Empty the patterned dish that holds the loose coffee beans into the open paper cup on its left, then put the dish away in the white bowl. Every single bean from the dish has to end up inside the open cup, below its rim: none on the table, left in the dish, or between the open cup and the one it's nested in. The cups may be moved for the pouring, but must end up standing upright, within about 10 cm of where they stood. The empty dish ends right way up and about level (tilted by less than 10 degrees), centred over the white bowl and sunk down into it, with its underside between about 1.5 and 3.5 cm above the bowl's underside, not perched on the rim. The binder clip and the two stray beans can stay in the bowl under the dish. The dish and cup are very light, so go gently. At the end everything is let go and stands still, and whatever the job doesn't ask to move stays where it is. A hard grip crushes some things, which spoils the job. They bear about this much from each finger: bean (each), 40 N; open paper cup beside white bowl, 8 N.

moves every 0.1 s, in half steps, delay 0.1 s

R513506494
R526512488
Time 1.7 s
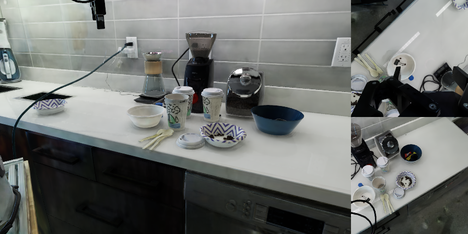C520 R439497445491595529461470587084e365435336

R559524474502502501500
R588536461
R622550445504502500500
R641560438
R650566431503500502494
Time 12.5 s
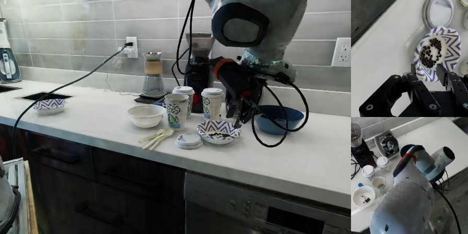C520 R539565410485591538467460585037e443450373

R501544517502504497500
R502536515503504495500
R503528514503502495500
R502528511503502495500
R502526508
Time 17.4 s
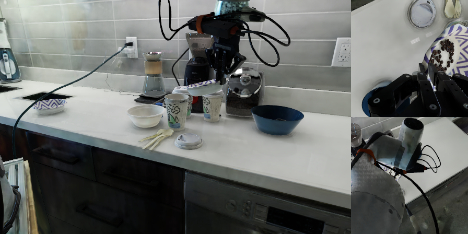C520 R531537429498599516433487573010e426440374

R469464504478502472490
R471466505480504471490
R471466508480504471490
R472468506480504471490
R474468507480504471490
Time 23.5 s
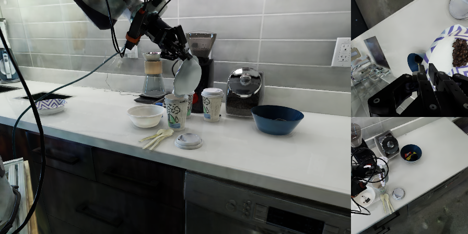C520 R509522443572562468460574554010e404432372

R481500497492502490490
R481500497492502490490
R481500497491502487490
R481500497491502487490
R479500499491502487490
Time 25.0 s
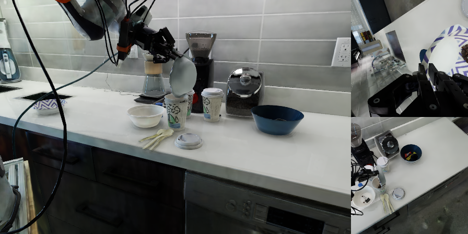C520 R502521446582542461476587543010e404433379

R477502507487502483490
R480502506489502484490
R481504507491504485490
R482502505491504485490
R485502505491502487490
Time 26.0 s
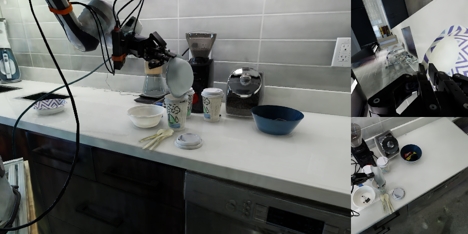C520 R497521449587526457489593534010e405436386

R493500496
R493500496
R495500497
hold
hold
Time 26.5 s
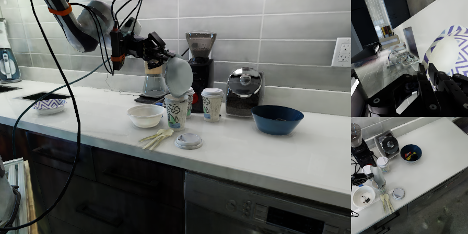C520 R496521449587524456491594533010e405436386

hold
hold
hold
hold
hold
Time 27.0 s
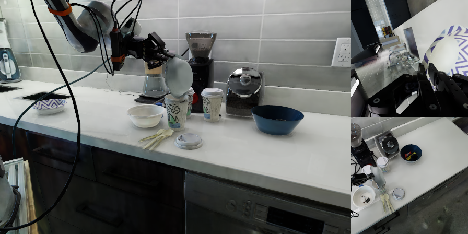C520 R496521449587524456491594533010e405436386

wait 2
R504492498504500505490
R509484494508502510490
R514472490517504522490
R513466487524506537490
R508466484533510549490
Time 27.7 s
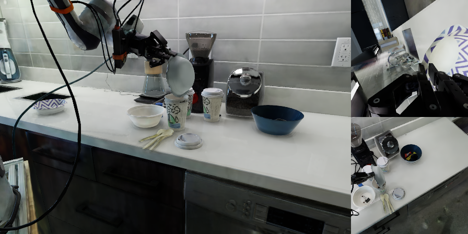C520 R498520449585528455489592537010e405436385

R501468484540512556490
R492480486545512559490
R486494489546514558490
R477510492548514554490
R470522495550516553490
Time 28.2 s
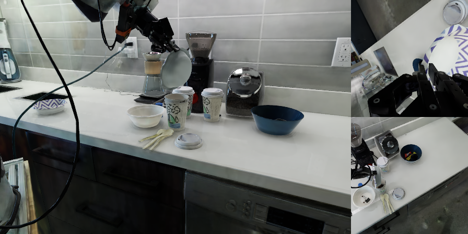C520 R498516445565564458468573561010e403432374

R462532497552516552490
R456536498553516550490
R446544499556518547490
R437550498558518544490
R427556499559518542490
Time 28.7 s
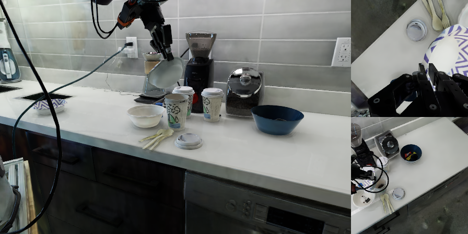C520 R492524445535590475460538584010e402431368

R422560500563518540490
R417566504564518538490
R414570505565518536490
R417568507561516531490
R424566509558514527490
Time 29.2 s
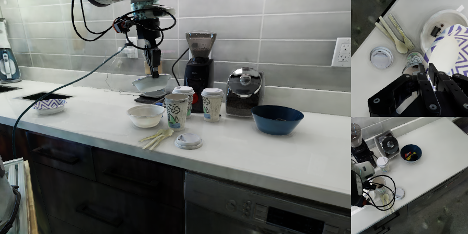C520 R479538448508599507468496595010e399429362

R441550508548510518490
R458536507537506512490
R475514503524504503490
R487498501516502501490
R494488501513500499490
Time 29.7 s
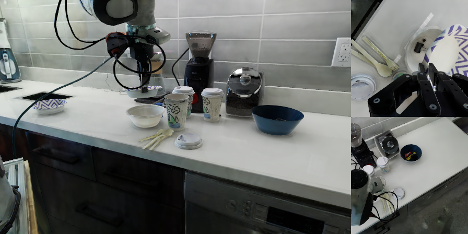C520 R470548449496596528475472593010e398429359

R497486501511500498490
R498486499509500496490
R499488497508502498490
R498490496508502498490
R498492496
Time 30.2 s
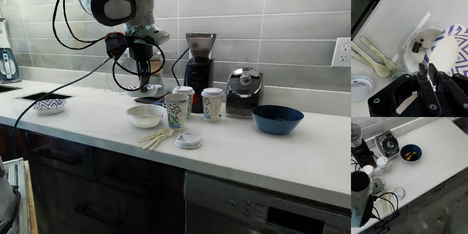C520 R470547450497595531475469592010e398429358

R497496498
hold
hold
hold
R503502502
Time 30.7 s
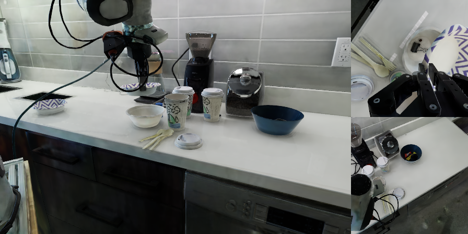C520 R469547449498594533476467591010e397429356

R503502502
R503502502
R503502502
R503502502
R503502502
R503502502
R503502502
R503502502
R503502502
R503500502
R503500502
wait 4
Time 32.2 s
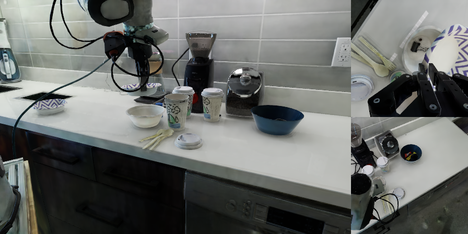C520 R469547449498594533476467591010e398429357

hold
R501506498
R504514498
R508534498499500502490
R514552497500498504490
R518570495
R520580494501498503490
R519574496
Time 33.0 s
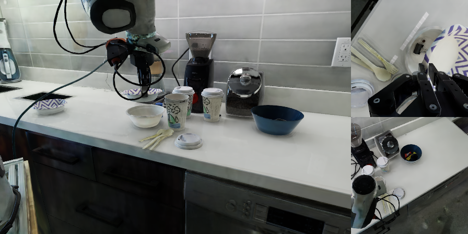C520 R470554449495594533477467591010e400430361

R514564500
R511548502
R507536504
R504528505
R504522505
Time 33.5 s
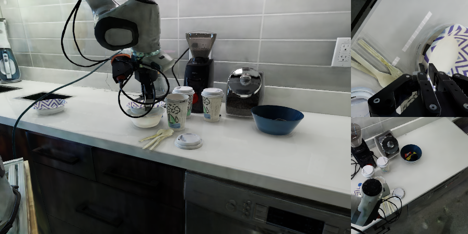C520 R472564448495594533478467592010e406431369

R502516504
R502512504
R501506503
R501502503
hold
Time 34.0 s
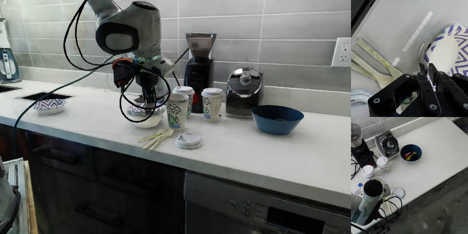C520 R473567448495594533478467592010e407432371

hold
hold
hold
R498500499500498500514
R499500497500500500510
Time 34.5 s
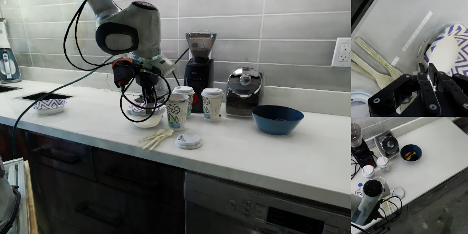C520 R473567449495594533477467591010e407432372

R500498496500500500522
R500498496500500500514
R499496494500500500523
R499496494500500500517
R499486494500500500513
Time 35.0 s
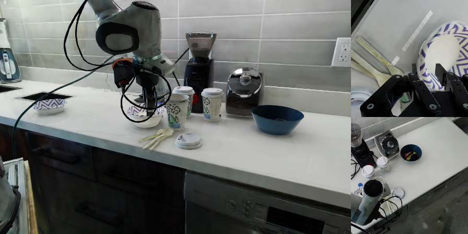C520 R473567448495594533476467591038e407432371

R497478493
R496456491500500500513
R496434488499500502509
R494404484499500502521
R490384479500500504514
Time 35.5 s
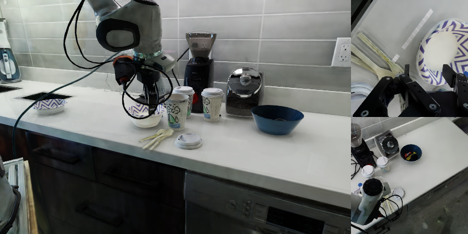C520 R475563448497594533475467591058e406431369

R488382474500502504522
R489388469500502504513
R489416469497504505513
R488438471497504505508
R489464476495502504500
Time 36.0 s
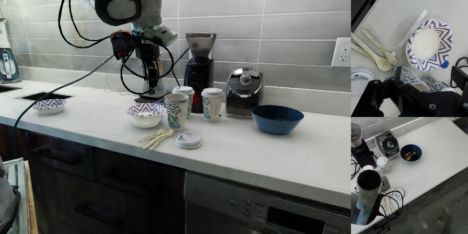C520 R475545447496593535475465590082e399429357

R490482479493502503500
R490492482493502503500
R490494482493502503500
R492494483493502503500
R492494483493502503500
